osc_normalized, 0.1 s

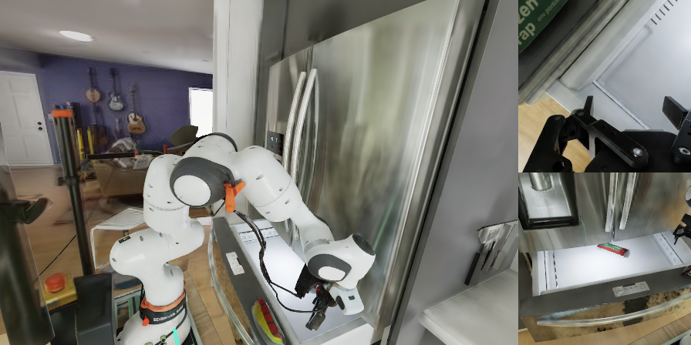R 412 -257 -37, -8 29 -95, 86 50 9, 88. Camera -84 -608 594, 54 80 -25, 83 -55 7

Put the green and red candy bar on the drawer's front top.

[0.052, 0.043, -0.056, -0.067, -0.026, 0.040, -0.99]
